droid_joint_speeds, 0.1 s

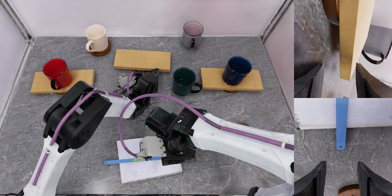R joints 52 93 59 -56 1 -43, 168 -126 56, 0 -2 -100, 99 11 0, 36. L joints -39 138 78 31 -31 -105, 505 -35 24, 92 -7 -39, 39 -3 92, 34. Camera 1 -5 718, 49 0 -87, 0 -100 -1

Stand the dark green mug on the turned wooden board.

[0.00, 0.00, 0.00, 0.00, 0.00, 0.00, 0.58, -0.01, -0.20, 0.04, -0.19, 0.00, -0.01, 0.59]
